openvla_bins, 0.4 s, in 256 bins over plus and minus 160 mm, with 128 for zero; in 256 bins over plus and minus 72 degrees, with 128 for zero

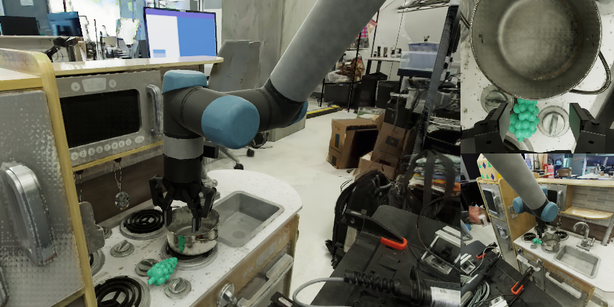R -101 141 631, -8 93 36, 95 18 -25, 53. Camera 478, 2 -93 -36

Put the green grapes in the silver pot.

98 161 112 127 141 129 159
